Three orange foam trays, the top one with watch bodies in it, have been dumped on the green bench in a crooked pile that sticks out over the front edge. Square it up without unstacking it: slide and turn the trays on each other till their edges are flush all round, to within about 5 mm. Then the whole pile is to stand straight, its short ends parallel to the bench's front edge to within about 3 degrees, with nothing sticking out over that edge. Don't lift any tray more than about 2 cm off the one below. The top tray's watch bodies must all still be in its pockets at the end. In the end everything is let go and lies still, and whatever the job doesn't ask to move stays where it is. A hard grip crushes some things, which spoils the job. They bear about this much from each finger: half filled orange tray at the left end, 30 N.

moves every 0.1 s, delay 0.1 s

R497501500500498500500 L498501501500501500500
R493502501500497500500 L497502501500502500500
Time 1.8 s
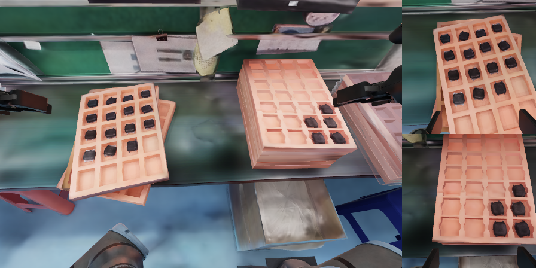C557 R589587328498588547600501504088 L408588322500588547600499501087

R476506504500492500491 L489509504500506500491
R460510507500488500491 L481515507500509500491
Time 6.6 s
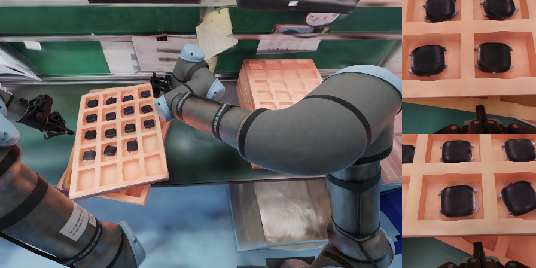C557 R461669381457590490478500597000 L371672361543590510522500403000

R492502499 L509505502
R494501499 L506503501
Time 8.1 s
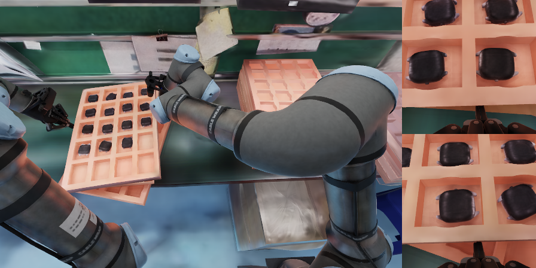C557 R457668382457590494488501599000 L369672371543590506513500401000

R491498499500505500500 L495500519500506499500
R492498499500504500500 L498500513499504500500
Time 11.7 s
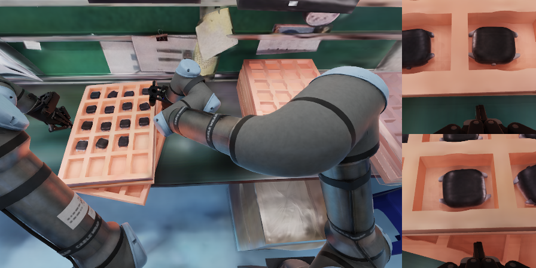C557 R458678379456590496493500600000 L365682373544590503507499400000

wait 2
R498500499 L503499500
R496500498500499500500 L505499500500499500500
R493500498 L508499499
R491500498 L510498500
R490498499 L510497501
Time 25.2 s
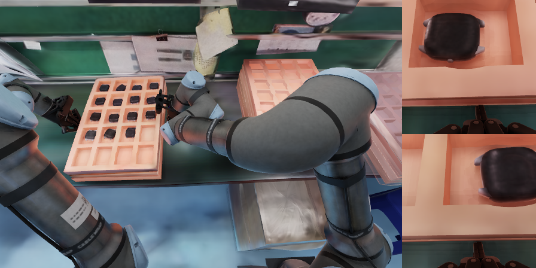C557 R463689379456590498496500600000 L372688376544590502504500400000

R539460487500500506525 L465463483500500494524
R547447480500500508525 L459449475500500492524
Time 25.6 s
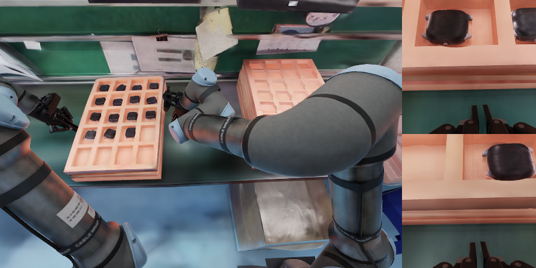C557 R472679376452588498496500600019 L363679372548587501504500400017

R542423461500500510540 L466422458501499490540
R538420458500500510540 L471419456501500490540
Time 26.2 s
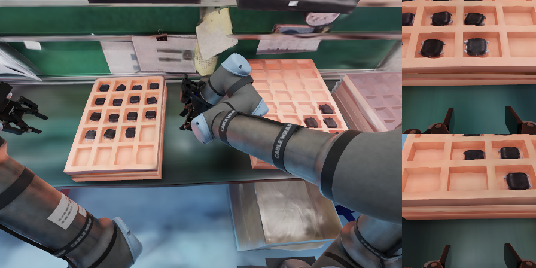C557 R484651361442581498495500600075 L353652357558581502504500400071

R509461480499501505513 L497460480500500496516
R506473487499500503506 L499473487500500497507
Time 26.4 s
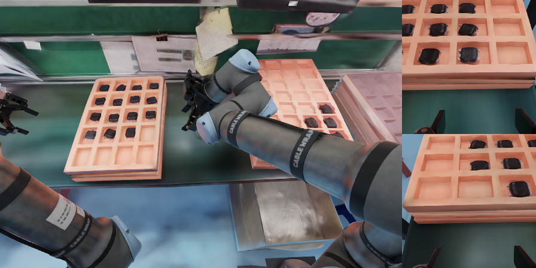C557 R485645358440580498496500600087 L352645353560580502504500400086

R504484493 L500484493
R503491497 L500491496
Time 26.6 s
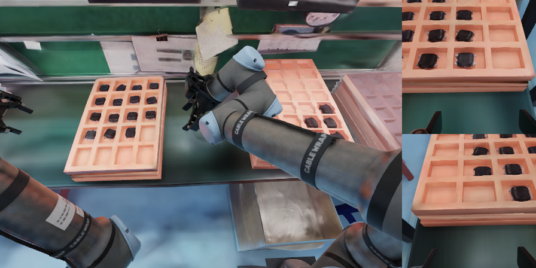C557 R486642356439579497496500600088 L352642352561579502504500400087

R502495499 L500495498
R502497500 L500498499
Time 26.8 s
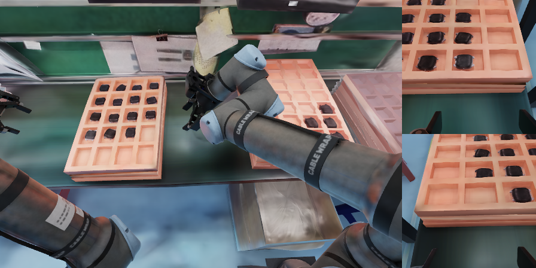C557 R486642356439579497495501600088 L352641352562579502504500400087

R502498501
hold
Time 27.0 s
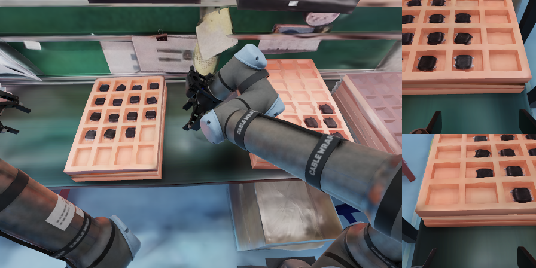C557 R486641356439579497495501600088 L352641351562579502504500400087

hold
hold
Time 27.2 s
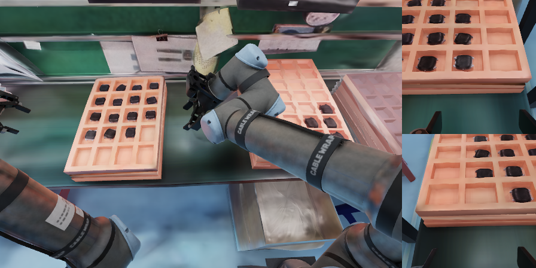C557 R486641356439579497496501600088 L352641351562579502504500400087

hold
hold
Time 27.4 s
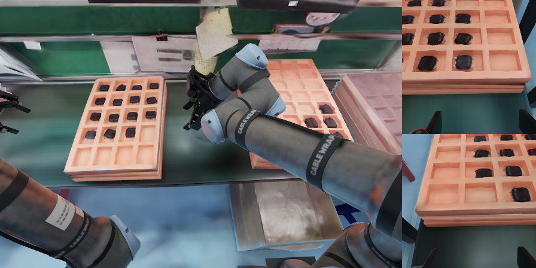C557 R487641356439579497496500600088 L352641352562579502504500400087

hold
hold
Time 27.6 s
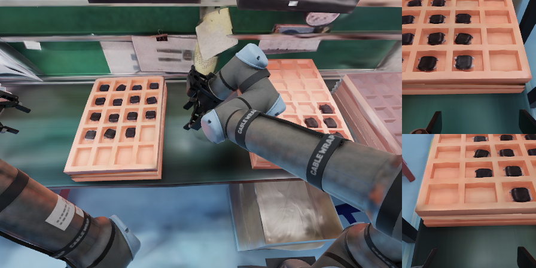C557 R487641356439579497496500600088 L352641352562579502504500400087

hold
hold
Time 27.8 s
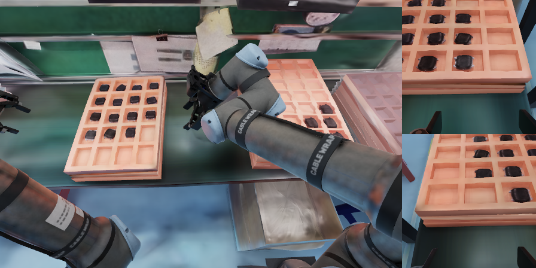C557 R486641356438579497496500600088 L352641352562579502504500400087

hold
hold
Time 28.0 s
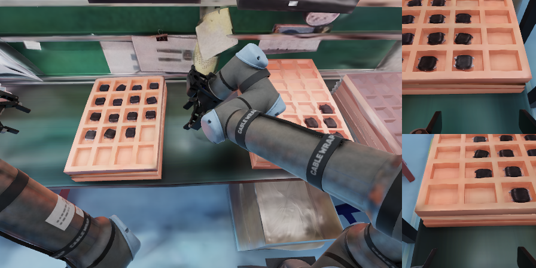C557 R486641356438579497496500600088 L352641352562579502504500400087

hold
hold
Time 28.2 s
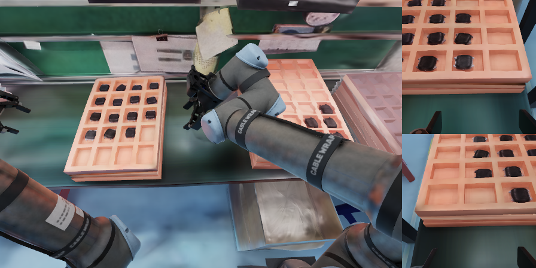C557 R486641356438579497496500600088 L352641352562579502504500400087

hold
hold
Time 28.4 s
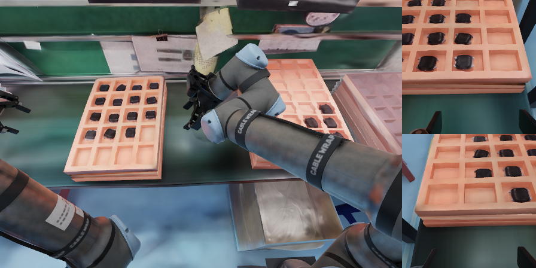C557 R486641356438579497496500600088 L352641352562579502504500400087

done
